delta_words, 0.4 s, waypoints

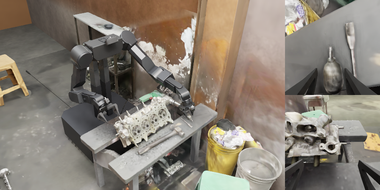R -200 1102 1338, 62 38 -69, -75 2 -66, 99. L 338 1178 1464, 29 94 -18, -91 21 -36, 47. Camera 1219, 0 56 83, 100 0 0

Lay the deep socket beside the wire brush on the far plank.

L left 18 up 58 away 45 tipnear 13 ccw 6 open 1
